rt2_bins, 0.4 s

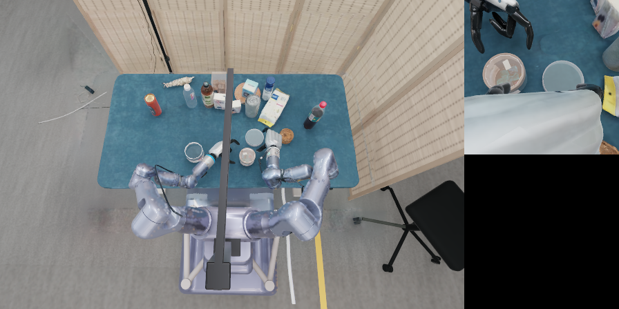R 407 -148 107, 17 61 -77, 96 -27 0, 96, tips -15 75 134, -22 158 138, -27 79 86, -39 82 70, -56 79 65. L 356 -21 52, -18 -91 -38, 98 -19 0, 95, tips 14 76 133, 26 158 138, 30 80 88, 41 82 68, 57 79 64. Camera -34 -14 1213, 31 1 -95, 4 -100 0

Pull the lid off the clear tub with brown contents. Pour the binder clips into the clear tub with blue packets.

0 99 142 129 120 130 137 1 128 128 128 128 128 128 128 128 128 128 128 128 128 128 128 128 128 128 128 128 128 1 128 128 128 128 128 128 128 128 128 128 128 128 128 128 128
